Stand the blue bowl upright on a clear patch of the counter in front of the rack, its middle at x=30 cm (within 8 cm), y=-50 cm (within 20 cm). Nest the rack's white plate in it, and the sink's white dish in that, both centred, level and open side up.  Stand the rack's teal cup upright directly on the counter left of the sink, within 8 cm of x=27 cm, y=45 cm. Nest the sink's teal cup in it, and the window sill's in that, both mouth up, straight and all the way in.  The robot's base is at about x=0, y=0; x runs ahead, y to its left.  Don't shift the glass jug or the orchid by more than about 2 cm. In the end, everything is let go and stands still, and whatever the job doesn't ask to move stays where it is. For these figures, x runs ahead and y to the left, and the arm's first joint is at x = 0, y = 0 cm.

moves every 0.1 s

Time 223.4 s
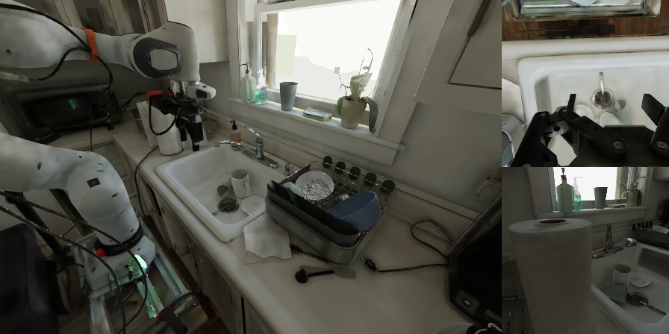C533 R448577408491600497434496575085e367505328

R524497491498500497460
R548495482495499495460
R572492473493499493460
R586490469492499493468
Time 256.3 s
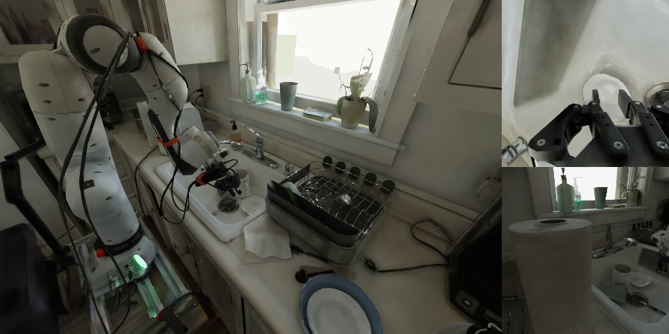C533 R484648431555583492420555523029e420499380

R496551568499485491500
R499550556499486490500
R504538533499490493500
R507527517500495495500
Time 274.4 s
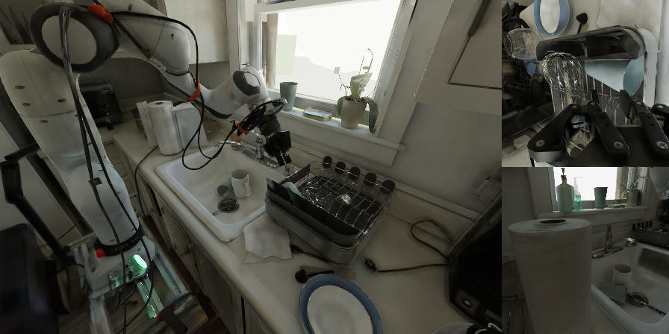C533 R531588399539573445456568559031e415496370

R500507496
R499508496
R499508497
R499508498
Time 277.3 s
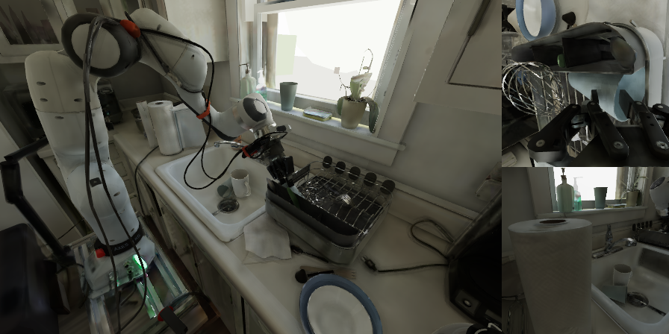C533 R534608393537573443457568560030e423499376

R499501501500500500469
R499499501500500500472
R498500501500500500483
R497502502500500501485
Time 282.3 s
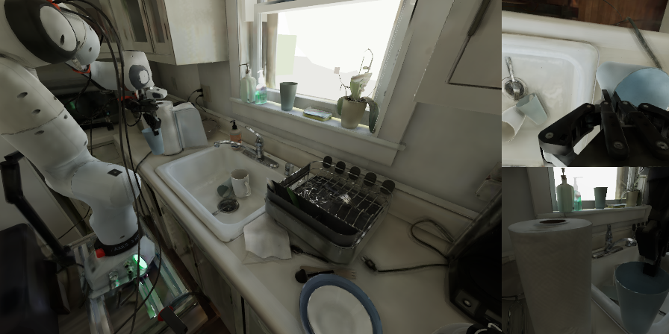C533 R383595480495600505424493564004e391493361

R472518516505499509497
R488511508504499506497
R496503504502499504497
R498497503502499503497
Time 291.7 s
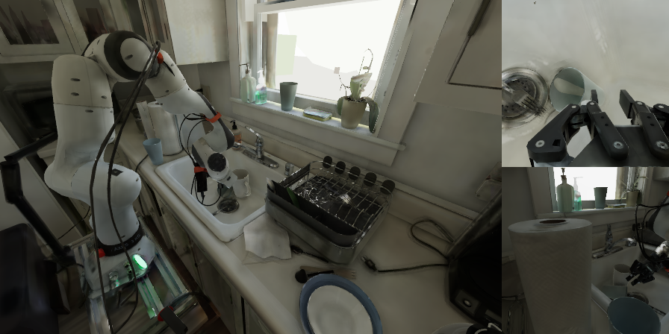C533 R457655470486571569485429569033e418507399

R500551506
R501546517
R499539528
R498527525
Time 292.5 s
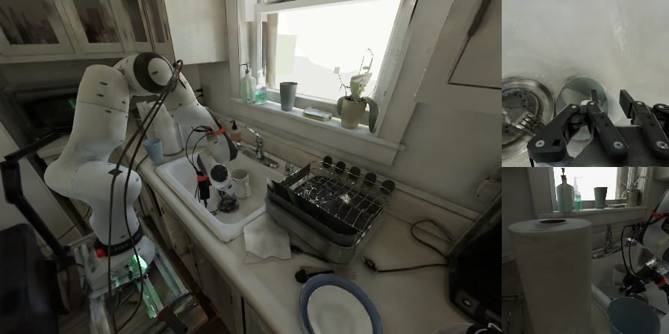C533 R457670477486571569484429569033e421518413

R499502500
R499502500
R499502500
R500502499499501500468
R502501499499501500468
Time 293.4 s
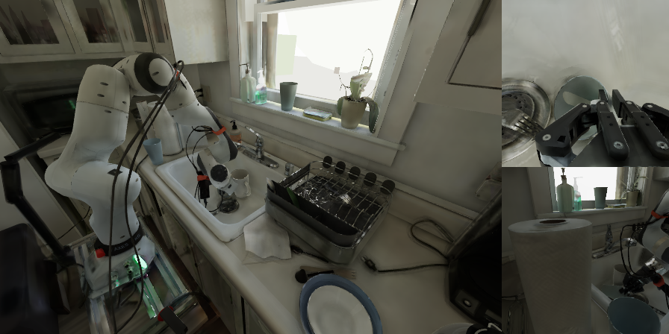C533 R457669478486570570485429568012e421518413

R500503495498500500488
R500503495
R500503495
R500503495
R500503495
R499476498
R498449501
R496437504
R494431505500500501490
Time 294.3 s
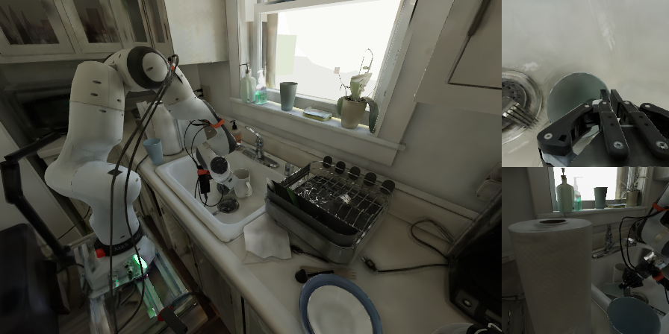C533 R458661480488572568483431570006e419513408

R487437501500504505493
R481446499498508510495
R462446493496514516495
R446442489494519521495
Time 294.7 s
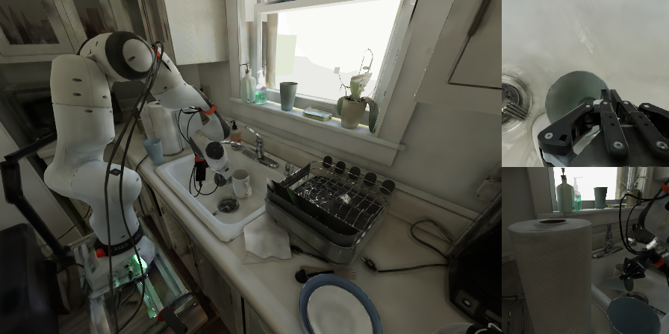C533 R457649480489573567493432573005e415506399

R433433488492521524495
R429427488492521524495
R444438491495515519495
R455440494496513517495
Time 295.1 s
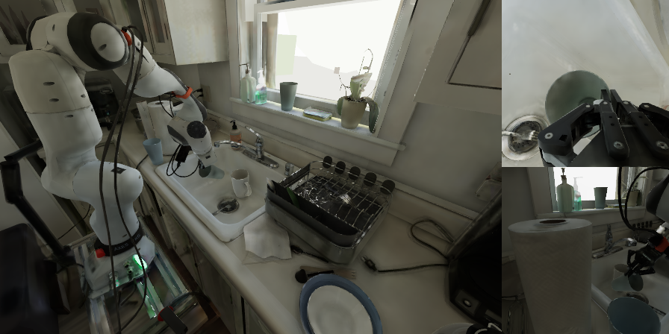C533 R441632478489578561525443578005e406497381

R467452495497510515495
R467444498494513518495
R464433503491515522495
R460421507488517526495e479495431
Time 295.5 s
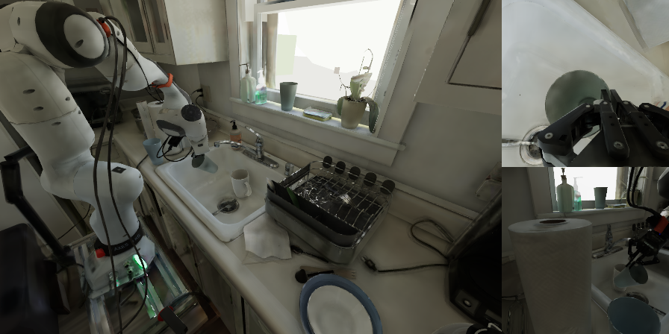C533 R437621479486580559539450577005e403494370

R457411510486520529495e476497433
R456404509484522533495e474499439
R457400507482524535495e474501448
R460397507480525536495e477502460
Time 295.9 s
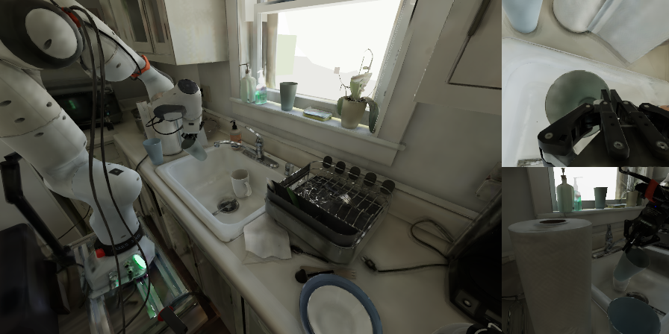C533 R427598485477581555562469572005e398493356

R463399507478525535495e481502473
R465405507478523534495
R471428504480519528495
R477453502483515523495
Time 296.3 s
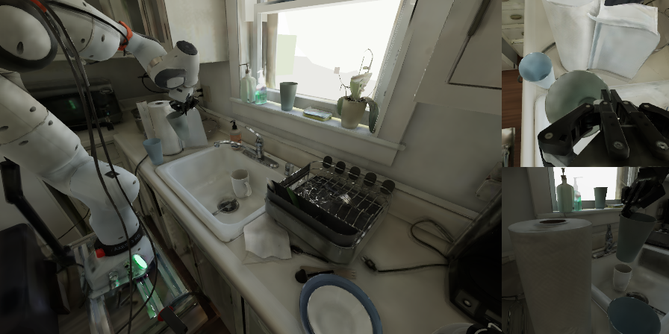C533 R419570490465579550582500558005e394493351

R485489497486508515495
R490513494489504510495
R493519493491500506495
R493516492493499505495
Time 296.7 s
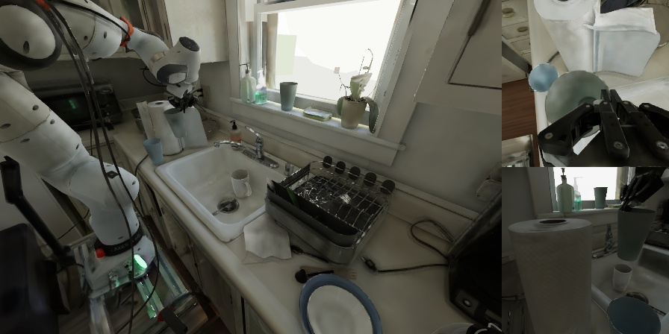C533 R417570491462580547585510553005e394493352

R493508492494499504495
R492503492495499504495
R492500492496499504495
R492500492496499504495
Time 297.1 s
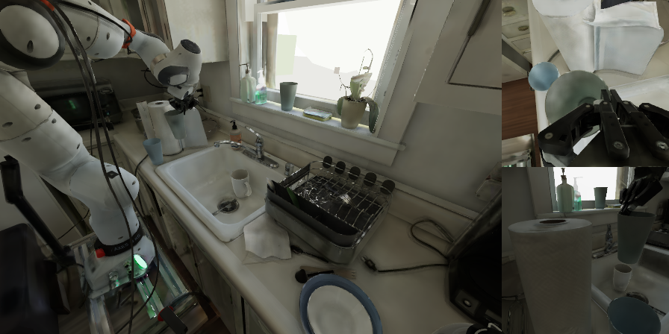C533 R417572491461580546584511552005e395493354

R493500492496499503495
R495499494497499503495
R498498496
R500498497
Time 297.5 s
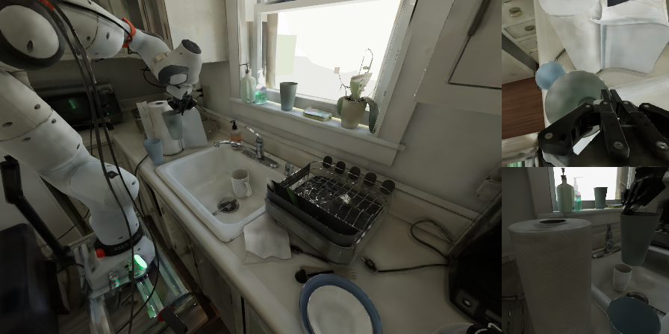C533 R415572489458580543584515553005e395493354

R501499498
R502500499
hold
hold
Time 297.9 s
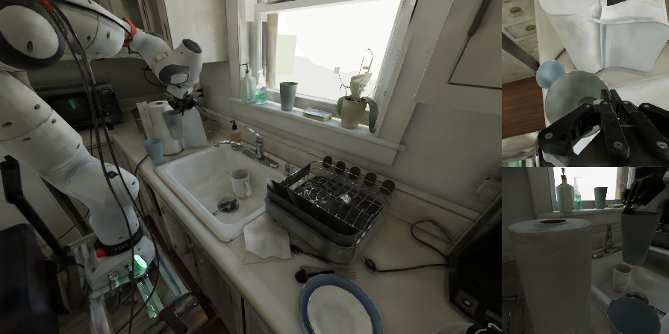C533 R416572489458580543584516553005e395493353

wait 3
R487499502
R474499505
R461499507
R452498509500500500495
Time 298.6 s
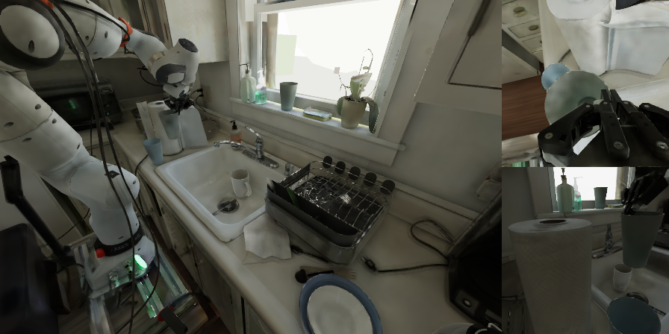C533 R409571490457580541583517554005e394493353

R450500511
R450502511501501499495
R451503511
R452504510501502500495
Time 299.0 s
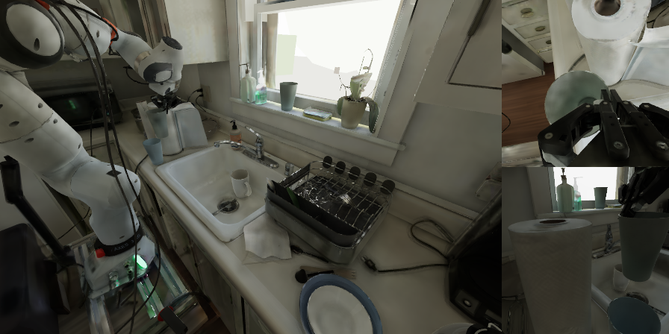C533 R394571493457581539582517555005e393493353

R453504510
R454504510
R462514509502502501495
R470524508
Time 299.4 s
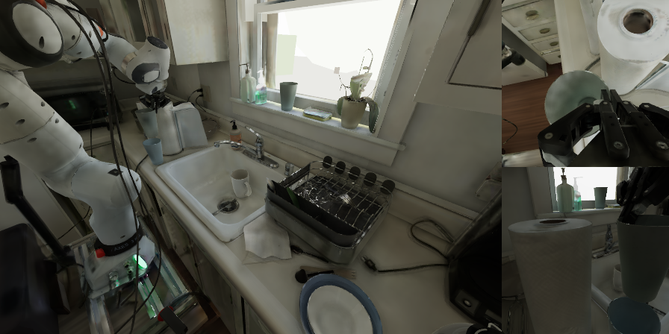C533 R382571494457582538582517555005e391493353

R482538507
R491548506501502501495
R497554505
R499555504
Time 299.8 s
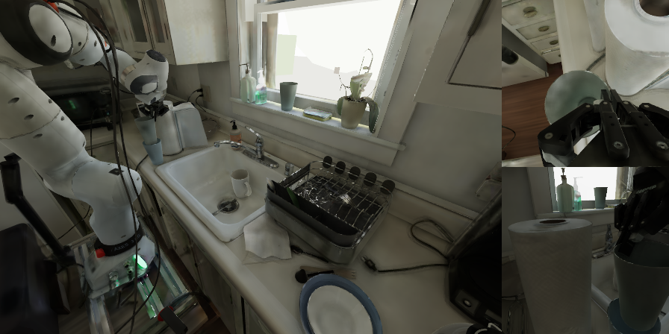C533 R378583495457582538582519554005e392493357

R499541504503500500495
R499537504503500500495
R499532503504500500495
R499531503504501500495
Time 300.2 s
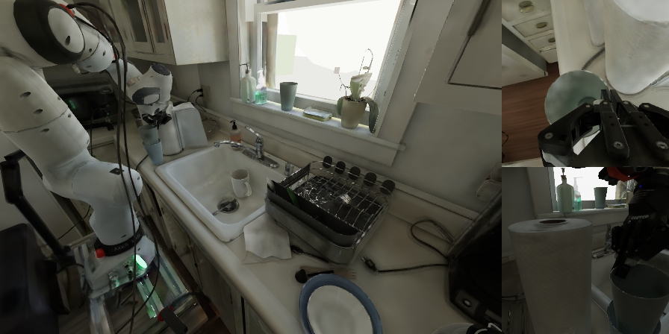C533 R378593495456582538582519554005e394493363

R499526502504501499495
R499524501503500499495
R499521501503500499495
R500519501503500499495
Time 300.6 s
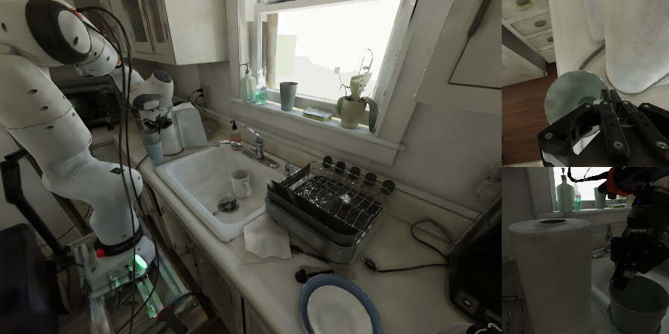C533 R378599496456581538582520554005e394493366

R500518501503501499495
R500517501503501498495
R500517500503501498495
R500517500503500498495
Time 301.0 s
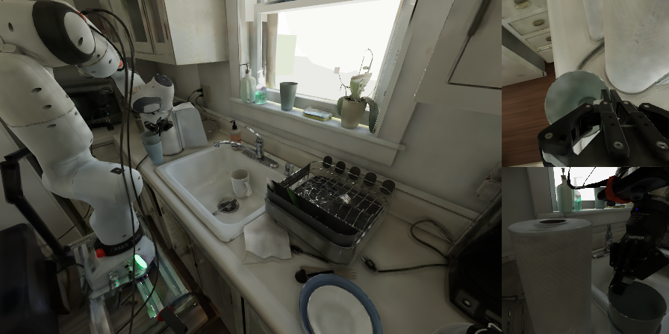C533 R378602496456581538582519554005e395494368

R500515500503500499495
R501513500503500499495
R501510500503501499495
R501508500503501498495
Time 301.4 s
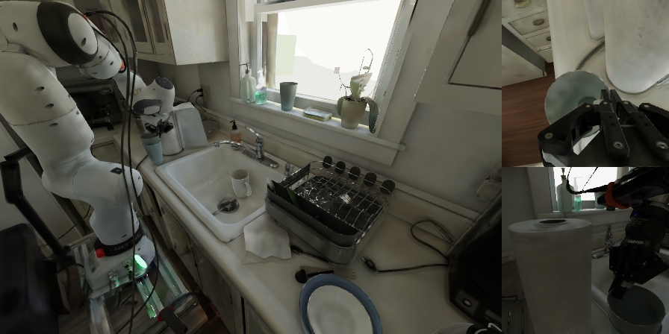C533 R378604496455581538582520554005e395494370

R501507499503501498495
R501506499503500498495
R500506498
R500504499
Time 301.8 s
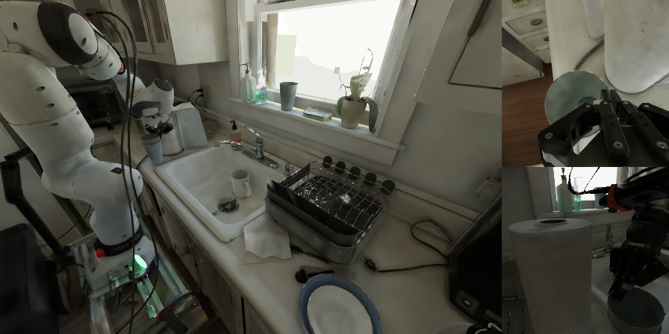C533 R378605496457581540582518554005e395494370

R500502500
hold
hold
hold
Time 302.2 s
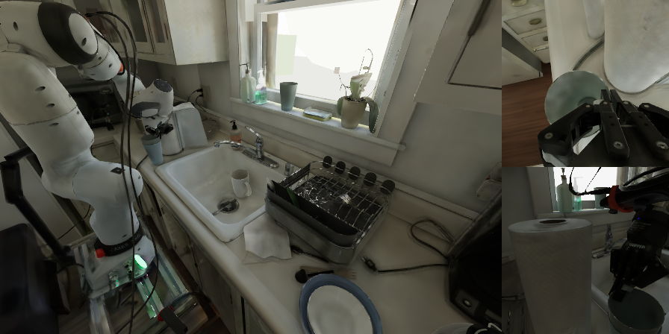C533 R378605496457581540582517554005e395494370

R500499500500500500519
R500499500500500500519
R500499500500500500517
R500499500500500500507
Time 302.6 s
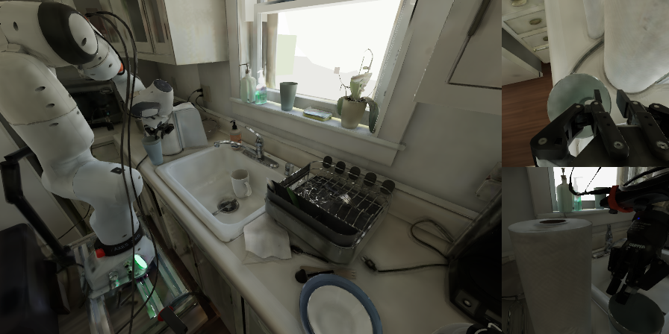C533 R378605496457581540582517554024e395494369

hold
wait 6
R506474495
R512449489
R520430484499500500509
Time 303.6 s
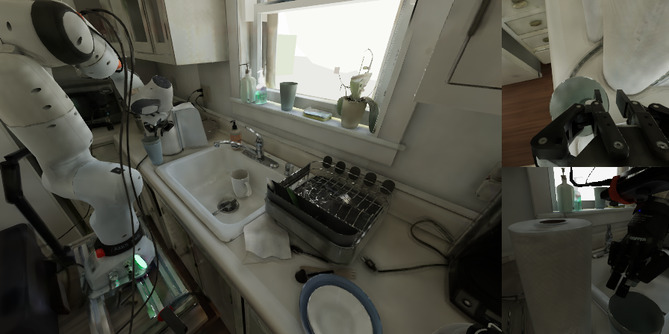C533 R379599496457581541582515555025e394494366

R528421478498499499509
R546428478498496495506
R561439479498492491500
R573455485497489487500
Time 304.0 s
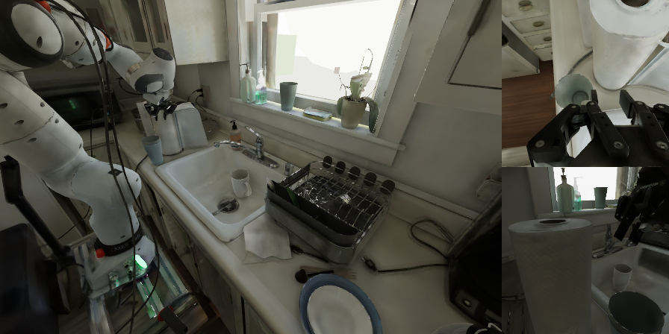C533 R388579492459581541580510559033e392493353

R579466491496486485500
R581472496496484484500
R581474499496483483500
R582474501496482483500
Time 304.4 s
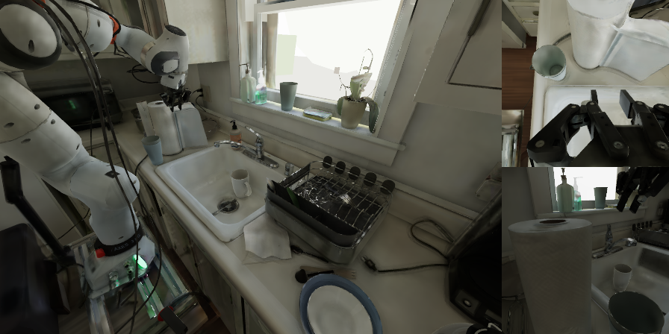C533 R414566490469588536571496570033e394493353

R582475503496482483500
R584475504496482482500
R585475504496482482500
R586476504496482482500
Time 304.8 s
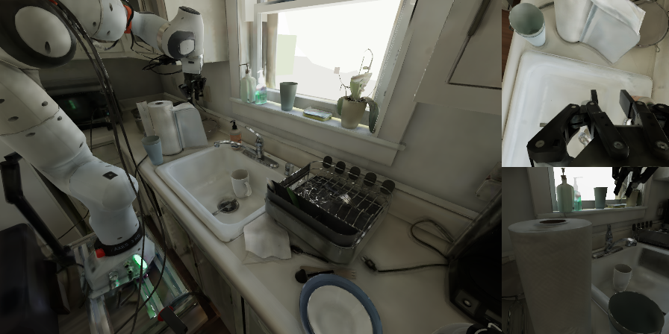C533 R436556491481592533556482581033e398493360

R587476504495482482500
R588477504495482482500
R588477504495482482500
R589477504495482481500
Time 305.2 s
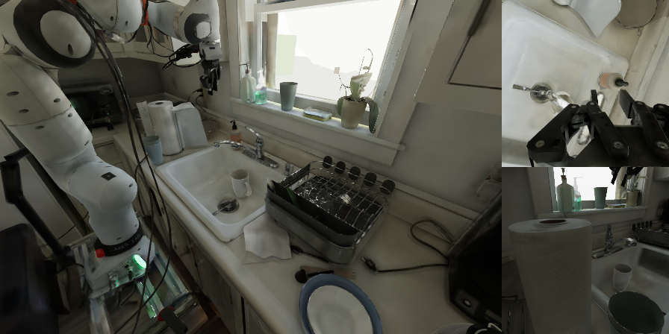C533 R460547493493594532536473589033e403494367

R589477503495482481500
R589476503495482481500
R590476503495482481500
R590477503495482481500
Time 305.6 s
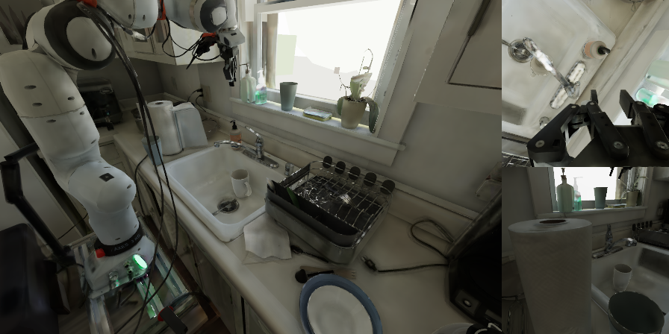C533 R483538494506594533514466593033e410496376

R591478503495482481500
R591479503494482480500
R592480503494482480500
R592481504495481479500
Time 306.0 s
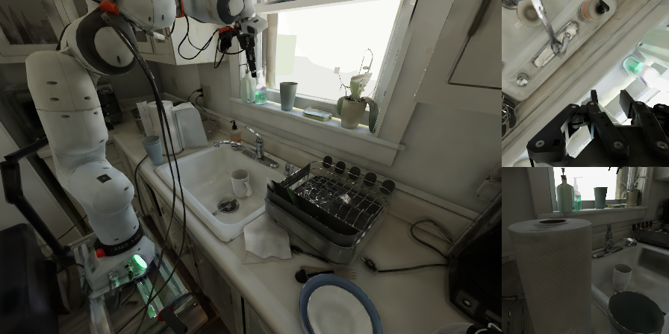C533 R507529496519592536489466593033e418500384

R593481504495481479500
R594482505495480478500
R595483508496480477500
R593490510497479477500
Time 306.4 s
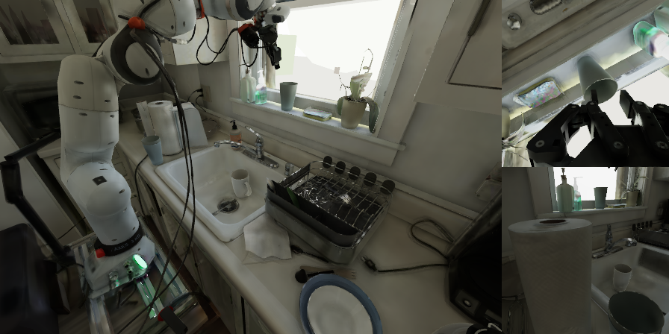C533 R531522496531587539464473589033e429507392

R589498513498477476500
R568511513498480479500
R548521511498483483500
R525520508499489490500
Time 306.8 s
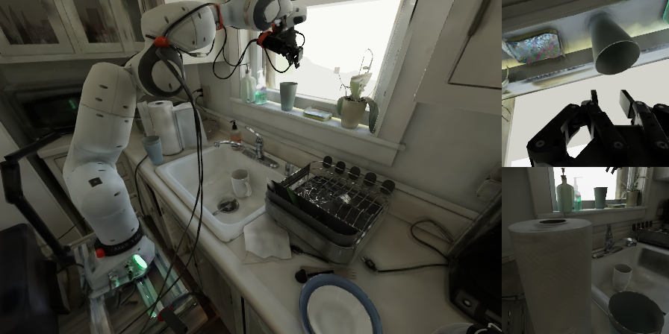C533 R549522499540580544445482581033e438515397

R509515504499493495500
R502511499499496498500
R501509496
R500508494
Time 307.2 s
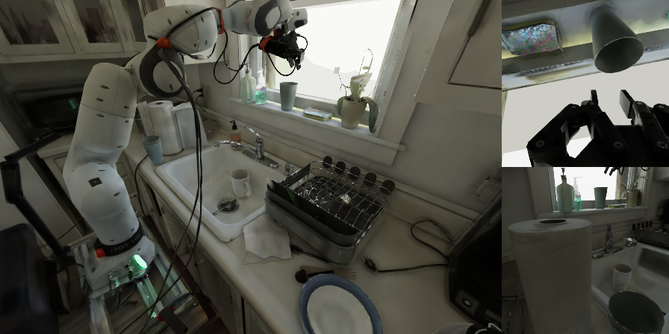C533 R551524502541578547440485578033e438515397

R501508493
R501509493
R501510493
R501509494
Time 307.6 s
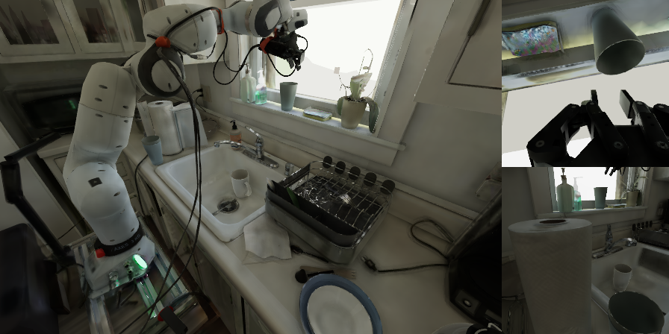C533 R551525501541578547439485578033e438515397

R501506496
R500502498
hold
hold
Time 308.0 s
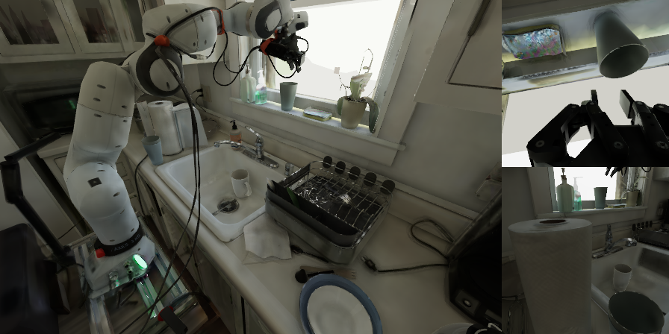C533 R551526500540579546439486578033e438514396

hold
hold
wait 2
R500521502
R499542504
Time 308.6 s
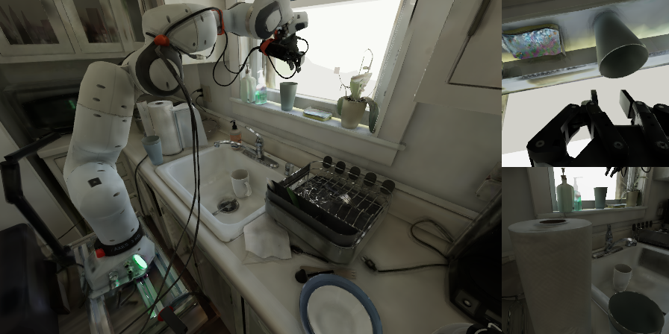C533 R551528500541579547439485578033e437514396

R500550506
R500548506
R504539511
R509532515
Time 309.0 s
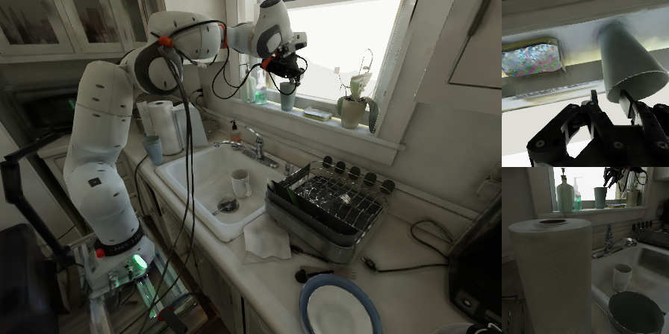C533 R552543502540579546439485578033e437513396

R509520514
R508511512
R506503510
R504498508
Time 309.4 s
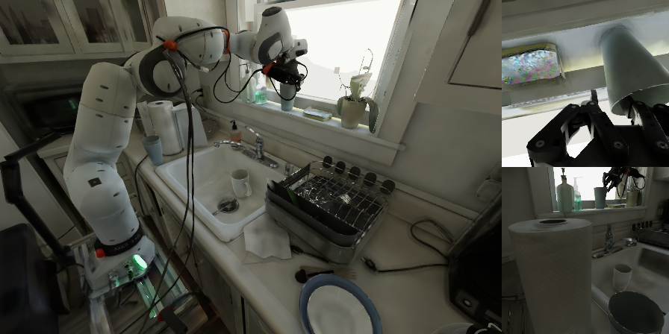C533 R553547504540580546439485578033e438515397

R504496508
R503497508
R503498507
R503500505
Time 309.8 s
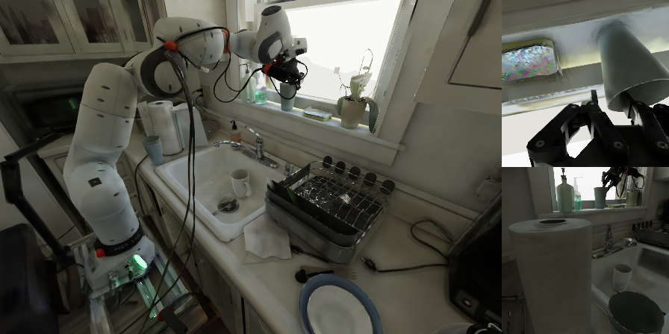C533 R554546505540579547439485578033e438516398

R503501503499501500468
R503501500499501500468
R501501498499501500472
R500501497499501501481
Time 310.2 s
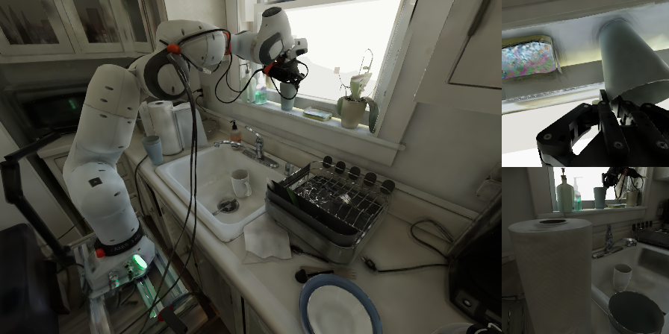C533 R555547506541578547439486578009e439517399

R498500497499501501491
R498500497500501501494
R498500498500500501494
R498500499500500501494
R498500499
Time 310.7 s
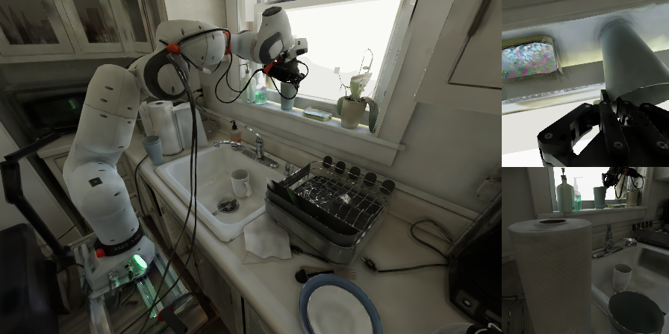C533 R555547506541579546439486578006e439517399

R498500499
hold
hold
R492476493
R486453488
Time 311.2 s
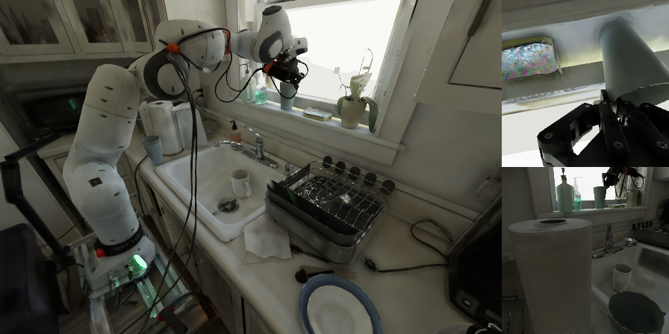C533 R554545506540579546439486578006e439516398

R474456486500495500494
R465470485500491500494
R446493486500487500494
R429511487500485500494
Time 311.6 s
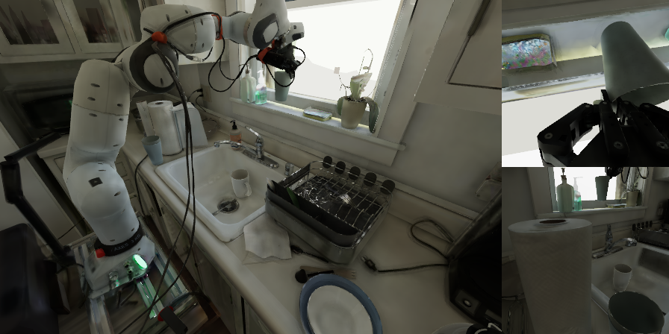C533 R545535503536579549434484573006e433510393

R416519486500485499494
R408520484500485498494
R405520481500485498494
R405520479500485497494
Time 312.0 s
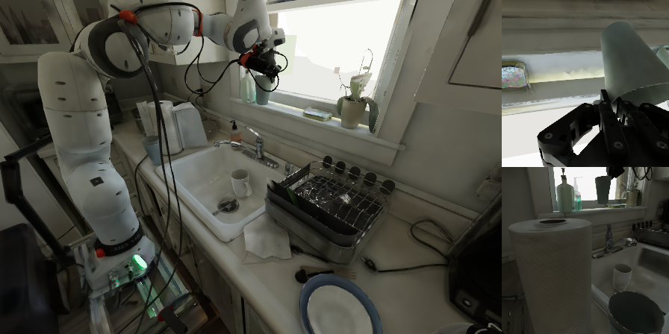C533 R522539502527580553425483564006e420500383

R408521478500486497494
R410522478501487496494
R412523480501487496494
R414523481501488496494
